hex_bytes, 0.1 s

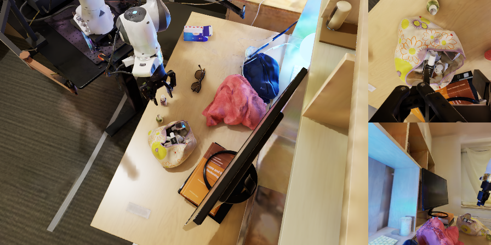R -89 918 568, 18 94 -28, 85 0 53, 60. Camera 1138, -1 89 45, 100 1 0

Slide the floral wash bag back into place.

8008008008008008004E0
